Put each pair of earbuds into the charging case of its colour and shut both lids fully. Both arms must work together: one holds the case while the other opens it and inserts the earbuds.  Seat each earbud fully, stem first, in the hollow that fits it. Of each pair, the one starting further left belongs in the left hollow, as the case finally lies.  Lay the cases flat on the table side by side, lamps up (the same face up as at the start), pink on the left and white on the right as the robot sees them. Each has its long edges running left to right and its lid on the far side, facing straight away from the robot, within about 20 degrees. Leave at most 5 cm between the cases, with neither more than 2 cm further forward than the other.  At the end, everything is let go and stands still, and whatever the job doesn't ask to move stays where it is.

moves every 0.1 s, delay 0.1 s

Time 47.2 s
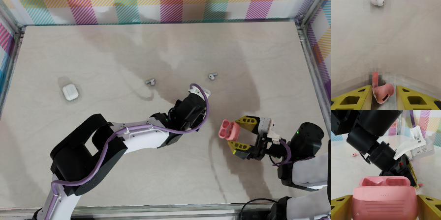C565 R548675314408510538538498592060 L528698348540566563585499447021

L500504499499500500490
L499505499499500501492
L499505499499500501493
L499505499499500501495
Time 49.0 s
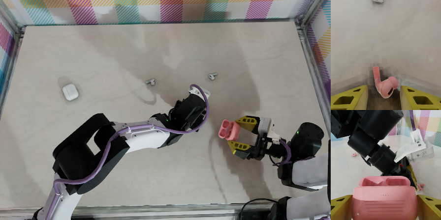C565 R548675314408510538538498592060 L528699348540567563585500447032

L500497499
L500497499
L500497499
L500498500500496500500
L501499501500491500500
L502499501500488500500
L502500504501484500500
L503500504502487499500
L502500504503490499500
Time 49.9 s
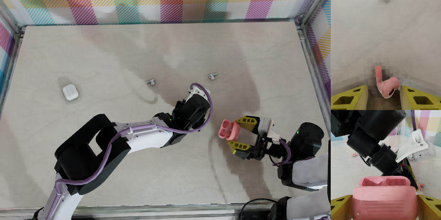C565 R548675314408510538538498592060 L527700348535568564588499453032

L500500503502493500500
L500500503502495500500
L501500503502496500500
L501500503503496499500
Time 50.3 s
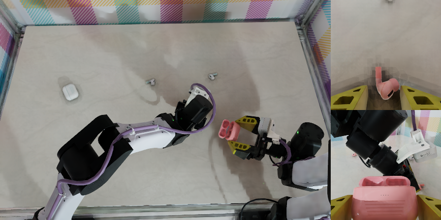C565 R548675314408510538538498592060 L528700349532568566590499457032

L501500503502497500500
L501500502
L501500502
hold
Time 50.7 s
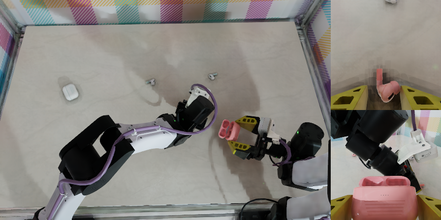C565 R548675314408510538538498592060 L528699349530567568592500460032

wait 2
L502500500
L503499500
L503499500
L502499499
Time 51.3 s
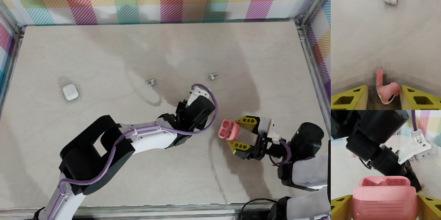C565 R548675314408510538538498592060 L528699349530567568592500460032

L502499499500500500494
L502500499500500500494
L501500499500500500488
L500500499500500500488
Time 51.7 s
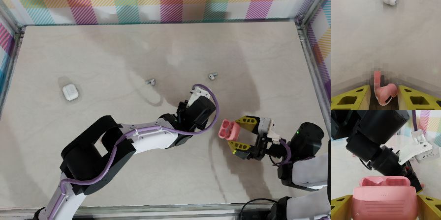C565 R548675314408510538538498592060 L528699349530567569592500460025

L500500499500500500488
L500500499500500500488
L499500500500500500494
L500500500500500500494
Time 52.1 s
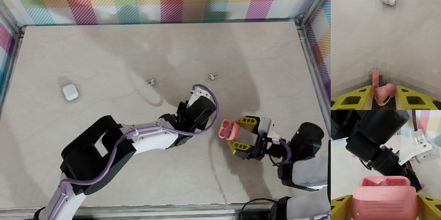C565 R548675314408510538538498592060 L529699349530567569592500460022

L500500500500500500494
L500500500500500500504
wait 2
L500493500
L500486500
L499473499500501500500
L498461499499502501500
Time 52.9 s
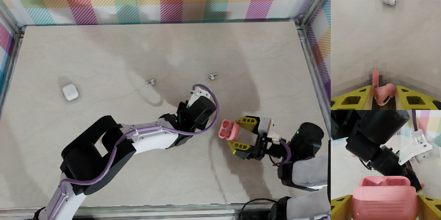C565 R548675314408510538538498592060 L529699349529567568592500460022

L491456495498508505500
L486450492498514508500
L486446491498520508500
L484448491497523508500
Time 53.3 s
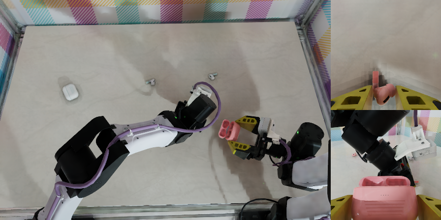C565 R548675314408510538538498592060 L525696346526573563589507455022

L481454490496525509500
L480461487495527510500
L480462484495529509500
L481459483495530507500
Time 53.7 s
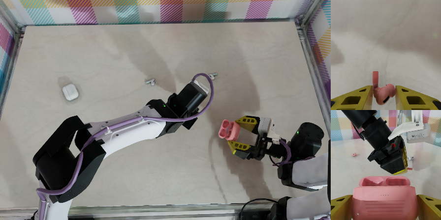C565 R548675314408510538538498592060 L518690344527581552577514438022

L481456482495530505500
L481454482495531503500
R485500503499495499490 L484454483496529500500
R470500507499489499490 L486454485496528498500
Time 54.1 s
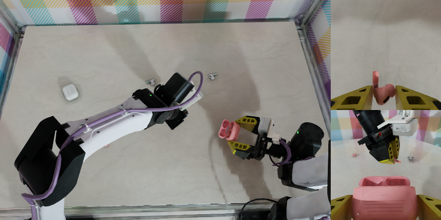C565 R548675314408510538538498592060 L510686339527589537559515420022

R462500510499486499490 L490455486497525496500
R460500514499488499490 L490455486498524495500
R460499515500490499490 L489456484498524494500
R459497516502491499490 L489455484498523493500
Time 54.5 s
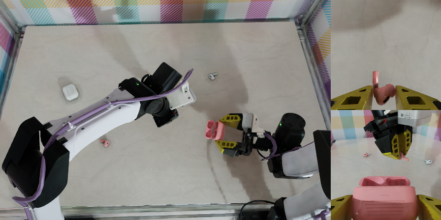C565 R536676315403511523523500597060 L504682336530592525541511410022

R458495518503492500490 L488453485498523491500
R458494519503493500490 L488453484498524490500
R458494518503494501490 L487454483498524489500
R458494517503495501490 L490456482499523488500
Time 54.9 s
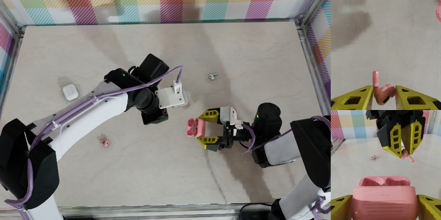C565 R523677318401512511511500599060 L498677333533593513525505403022

R461495516502497502490 L495460482499522487500
R465494515502498502490 L498462482500520487500
R471493514503499502490 L501464485501518487500
R478492511503500502490 L502464488502514488500
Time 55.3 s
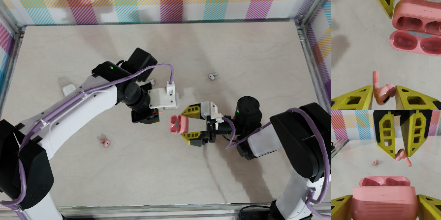C565 R511677321401512505505501600060 L495674330538593503509500400022

R486493509503501502490 L508468491503511488500
R492494506503501502490 L512471493503509488500
R494494505503501502490 L515473494503508489500
R494493505504500502490 L516475495503507489500
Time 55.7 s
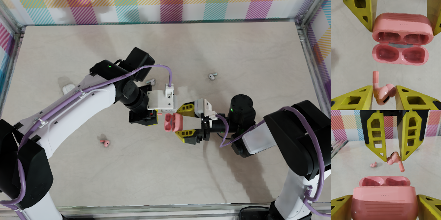C565 R508677322401512504505502600060 L494674328540592500502499400022

R494493505504500502490 L516477496503507490500
R494493504504500502490 L518480496503507490500
R496494503503500502490 L519482496503507490500
R497496502 L518483497502507490500
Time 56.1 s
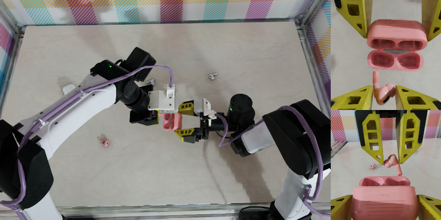C565 R507677323401511505505500600060 L495673328540592499500499400022

R498497502 L516483497502506490500
R498497501 L516483497502506490500
R498497501 L516483497502506490500
R499497501 L516483497502506490500
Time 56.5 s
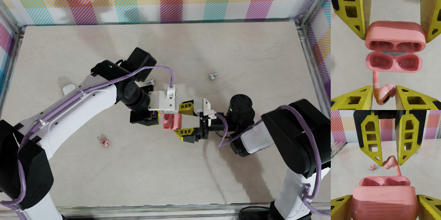C565 R507677323401511505505501600060 L496673327540592499500499400022

R499497500 L517483497502506490500
R499497500 L516483497502505490500
R499497500 L516484497501505490500
R499497501 L516484496501505490500
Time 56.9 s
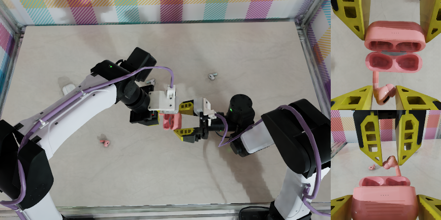C565 R507677323401511505505500600060 L496673328540592500499500400022

R499497501 L511488497501503493500
R499497501 L506492498500502496500
R499497500 L502496498500500498500
R499497500 L497499499500499500500
R499498500 L495497499499501498500
R499498500 L492495499500502495500
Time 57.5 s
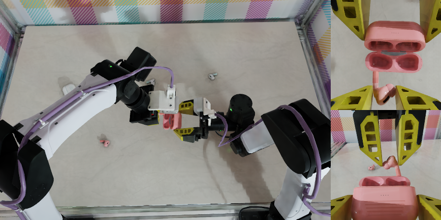C565 R507676324401510505505500600060 L495673328540592500498501400022

R499498499 L490493498500503493500
R500500498 L489491497500504490500
R502502498 L492490496500503491500
R503503499 L493488497501501493500
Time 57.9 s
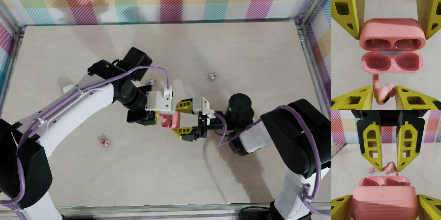C565 R506675324401509505505497600060 L494674328543590498494500400022

R503503499 L497484497501499496500
R503503499 L501482496501497497500
R503503499 L504478496501496497500
R503503499 L506473497502494498500
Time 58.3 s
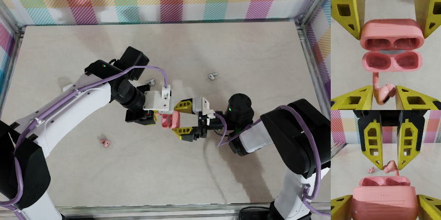C565 R506675324401509505504497600060 L494673328545589497493500400022

R502503498 L506474497502495498500
R501503497 L505475498502496497500
R501503497 L507481496502498496500
R500503497 L508485496501499496500
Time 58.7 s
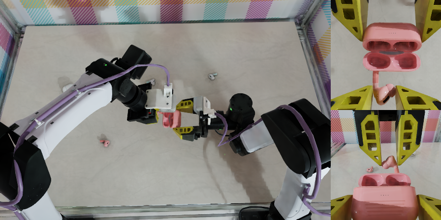C565 R507675324401509506505498600060 L495672328544590499496501400022

R500502498 L509488496501499496500
L508488497502499496500
L510489498502499496500
R499497500 L512491498502500496500
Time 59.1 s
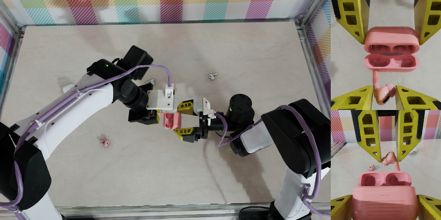C565 R507677324401511505505501600060 L496671327544590499496501400022

R499497500 L513493498502500496500
R499496500503500501490 L514494499502501496500
R499495501504500501490 L513494499502500496500
R499494501504500501490 L511495499501500496500
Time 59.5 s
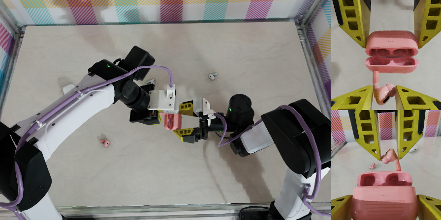C565 R507677323401512505505502600060 L497671327545589499495501400022

R499494501504500501490 L509496499501500497500
R499493501504500501490 L505498499
R499494501504500501490
R499495501503500501490 L496500500498497500500
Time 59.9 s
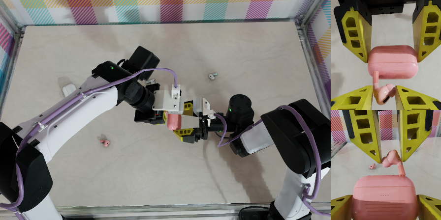C565 R507677323401511505505502600060 L501670327548588500492505400022

R499495501503500501490 L495500500498497501500
R499496501 L495501499498497501500
R500496501 L496501499498498501500
R500496501 L496501498
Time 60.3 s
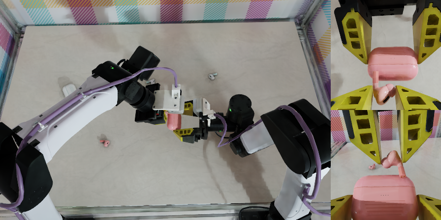C565 R507677323401511505505501600060 L501670327549587500493504400022

R500496501 L496501499
R500496501 L497501499
R500496501 L497501500
R500497501 L497501500
